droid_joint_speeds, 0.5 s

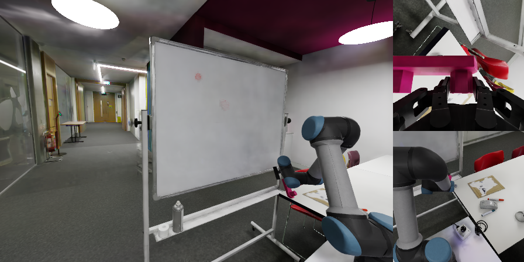R joints -211 -61 119 -186 -119 -88, 541 -311 151, 21 -69 -69, 65 -43 63, 34. Camera -96 881 654, 86 -49 -13, -49 -87 3

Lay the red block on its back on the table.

[-0.12, 0.26, 0.01, -0.17, -0.38, -0.68, 1.00]
